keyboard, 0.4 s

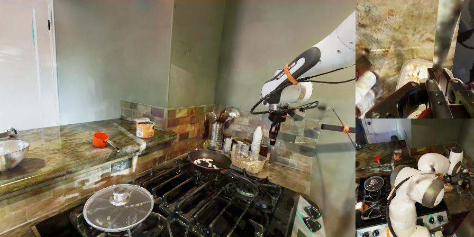R 487 246 835, 9 99 14, -60 17 -78, 13. Camera 425, 1 19 98, 100 -8 0

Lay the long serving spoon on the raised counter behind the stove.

> r1 x13
